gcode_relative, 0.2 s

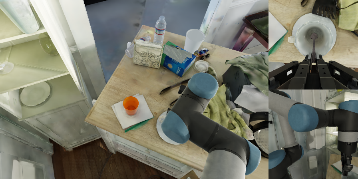R 271 -284 148, 0 0 -100, -75 -67 0, 8. Camera 144 4 822, 45 -26 -85, -50 -87 0

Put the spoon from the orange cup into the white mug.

G91 G1 X0.0 Y0.0 Z0.0 A0.0 B0.0 C0.0 S27.9
